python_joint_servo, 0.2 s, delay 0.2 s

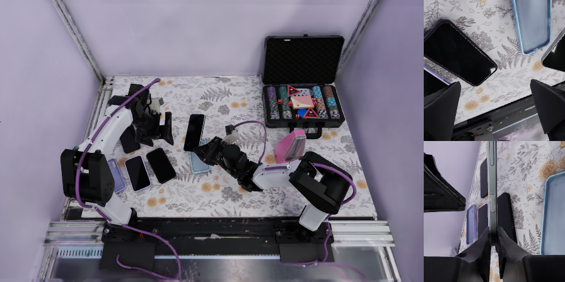R joints 54 96 38 45 12 60, 272 72 137, 72 66 -22, 23 -53 -82, 8. L joints -8 94 77 -59 17 -7, 301 208 141, 19 -33 -92, -10 -94 32, 86. Camera -171 6 965, 50 1 -87, 1 -100 -1
right.servo_j([0.946, 1.684, 0.660, 0.793, 0.211, 1.049])
right.gripper.move(0.008)
left.servo_j([-0.147, 1.632, 1.342, -1.037, 0.302, -0.123])
left.gripper.move(0.086)

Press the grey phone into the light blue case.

right.gripper.move(0.000)
left.servo_j([-0.312, 1.719, 1.541, -0.985, 0.434, -0.174])
left.gripper.move(0.085)
